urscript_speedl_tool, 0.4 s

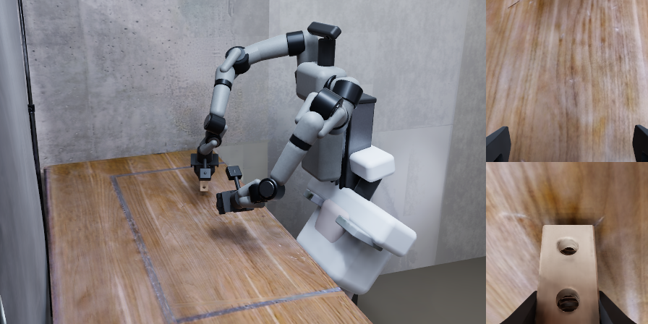R -146 757 1903, -7 94 32, -100 -4 -9, 30. L -48 740 1620, -37 53 76, 91 6 40, 69. Camera 824, 0 34 94, 100 0 0

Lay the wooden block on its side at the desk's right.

speedl(in_tool([-0.040, 0.045, -0.013, -0.05, 0.58, 0.44]), a=5) # right
rq_move(255) # right
speedl(in_tool([0.000, 0.000, 0.000, 0.00, 0.00, 0.00]), a=5) # left
rq_move(56) # left
